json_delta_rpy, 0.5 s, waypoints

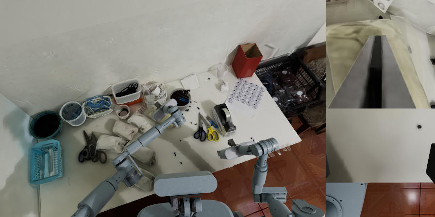R 384 -299 148, 30 8 -95, 24 -97 0, 88. L 698 52 80, 46 24 -85, 62 -77 13, 0. Camera 61 53 1254, 48 -2 -88, -8 -100 -2

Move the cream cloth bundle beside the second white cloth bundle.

{"right": {"position": {"x": -0.6, "y": 2.8, "z": 0.2}, "rotation": {"roll": 0.1, "pitch": -0.1, "yaw": -0.2}}, "left": {"position": {"x": -1.2, "y": -7.5, "z": -0.6}, "rotation": {"roll": 0.4, "pitch": 0.3, "yaw": -0.2}}}
